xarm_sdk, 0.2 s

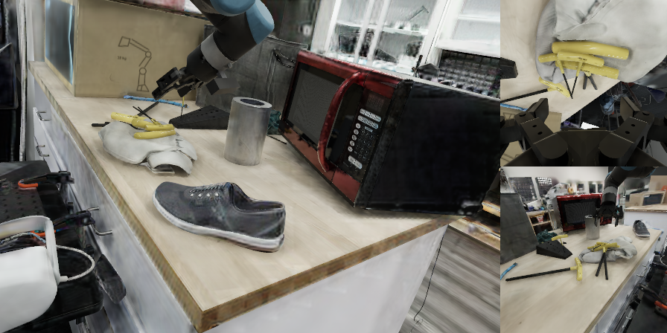R 524 112 140, -31 64 -70, -90 -43 0, 85. Camera 164 -653 317, 61 71 -37, 79 -59 18
arm.set_servo_cartesian([524.2, 112.1, 140.1, -180.0, 45.4, -64.3])
arm.set_gripper_position(849)

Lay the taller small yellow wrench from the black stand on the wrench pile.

arm.set_servo_cartesian([525.8, 110.7, 147.1, -179.6, 45.0, -64.0])
arm.set_gripper_position(850)
